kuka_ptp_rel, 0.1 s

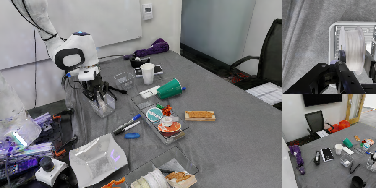R joints 7 4 0 -164 -3 168 81, 353 51 80, 0 1 -100, 95 31 0, 27. Camera 282 -726 612, 30 77 -57, 91 -41 -9

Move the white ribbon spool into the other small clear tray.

GRIP(0.0)
